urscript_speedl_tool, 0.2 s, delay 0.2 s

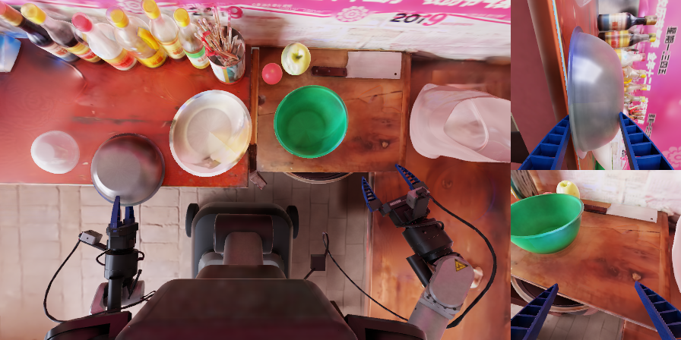R 406 729 -63, -30 56 77, 94 1 35, 102. L -355 783 -137, 1 12 99, 0 -99 12, 57. Camera 827, 5 100 -6, 100 -5 0

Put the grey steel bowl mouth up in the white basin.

speedl(in_tool([0.000, 0.000, 0.000, 0.00, 0.00, 0.00]), a=5) # right
rq_move(0) # right
speedl(in_tool([0.001, 0.054, 0.002, -0.16, 0.00, -0.03]), a=5) # left
rq_move(154) # left
